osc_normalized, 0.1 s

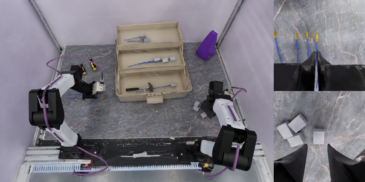R 221 -369 59, 26 -32 -91, -84 -53 -5, 40. L 303 249 59, 8 -58 -81, -100 -4 -7, 1. Camera -166 -18 943, 50 3 -86, 2 -100 -2

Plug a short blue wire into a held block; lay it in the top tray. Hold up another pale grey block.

[-0.004, -0.003, 0.000, -0.002, -0.004, 0.000, 0.13, 0.000, 0.000, 0.000, 0.000, 0.000, 0.000, 1.00]
